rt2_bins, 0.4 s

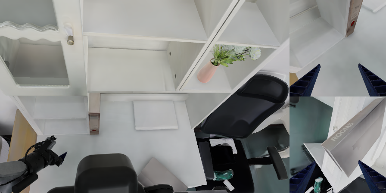R -13 -436 48, 62 12 -78, 74 25 62, 102. L 330 183 145, 59 -49 -64, -65 -76 -1, 89. Camera 3 3 1257, 48 -24 -84, -12 -97 21

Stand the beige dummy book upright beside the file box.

0 109 160 118 149 70 91 3 128 128 128 128 128 128 37
